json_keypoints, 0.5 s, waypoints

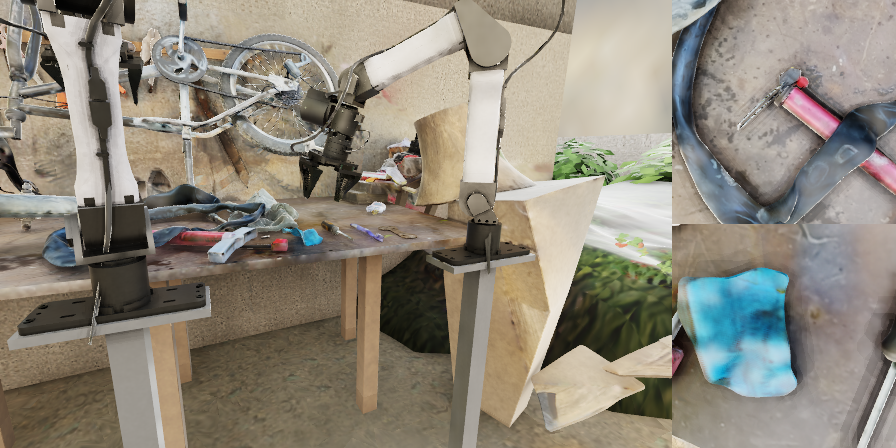R 234 -55 108, 19 24 -95, 28 -94 -19, 88. L 274 355 303, 48 -1 -88, 2 -100 2, 94. Camera -476 202 207, 90 -37 -22, -38 -93 0
{"right": {"points": [211.3, -83.9, 222.5, 218.6, -3.6, 118.4, 249.0, -105.6, 98.2]}, "left": {"points": [216.2, 355.8, 408.1, 275.1, 298.2, 303.9, 272.9, 412.1, 301.9]}}

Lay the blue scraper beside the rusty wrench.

{"right": {"points": [211.2, -73.4, 220.9, 211.7, 11.1, 119.8, 247.2, -88.7, 95.1]}, "left": {"points": [216.2, 355.8, 408.2, 275.0, 298.1, 304.0, 272.8, 412.1, 302.0]}}
